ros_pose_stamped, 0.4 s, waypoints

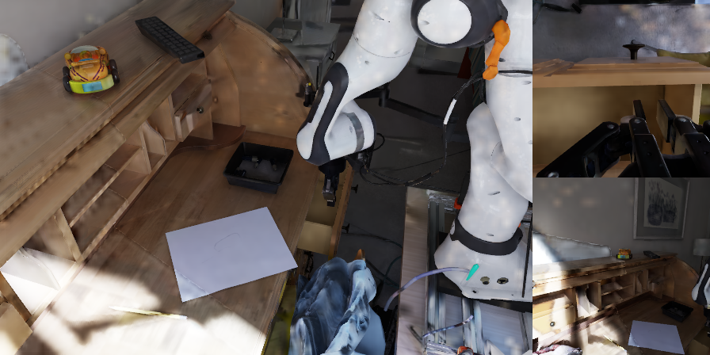R 338 -146 -4, -10 3 -99, 0 100 3, 15. Camera 266 716 803, 22 -73 -65, -96 -29 0
pose: {position: {x: 0.3382, y: -0.1458, z: -0.0043}, orientation: {x: 0.000, y: -0.999, z: -0.015, w: 0.052}}
gripper: {position: 0.0147}

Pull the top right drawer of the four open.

pose: {position: {x: 0.3456, y: -0.1560, z: -0.0443}, orientation: {x: 0.001, y: -0.999, z: -0.002, w: 0.050}}
gripper: {position: 0.0145}
